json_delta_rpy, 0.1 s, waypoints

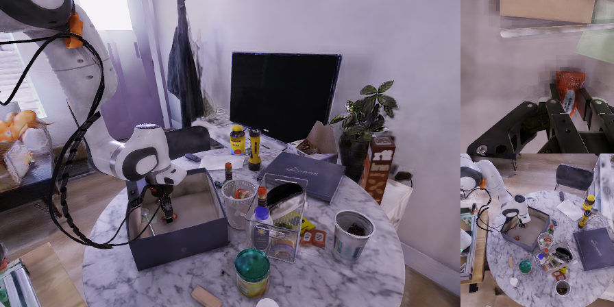R 450 152 16, 0 0 -100, 40 92 0, 24. Camera 140 -434 571, 67 59 -45, 65 -76 -4

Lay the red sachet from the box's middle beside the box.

{"arm": {"position": {"x": -4.6, "y": -3.7, "z": 4.5}, "rotation": {"roll": -0.3, "pitch": 0.3, "yaw": 0.1}, "grip": 0.00}}
